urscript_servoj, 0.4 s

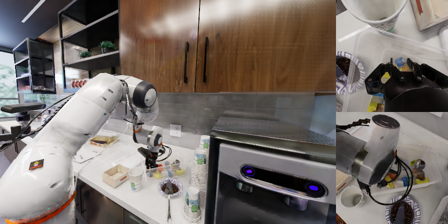R joints -16 36 25 -117 -14 140 39, 533 115 28, -20 7 -98, 36 93 0, 51. Camera -71 -410 558, 84 53 -10, 53 -85 2
servoj([-0.2746, 0.6334, 0.4320, -2.0501, -0.2506, 2.4350, 0.6763])
rq_move(102)

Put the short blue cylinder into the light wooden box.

servoj([-0.2698, 0.6562, 0.4290, -2.0317, -0.2552, 2.4387, 0.6827])
rq_move(101)
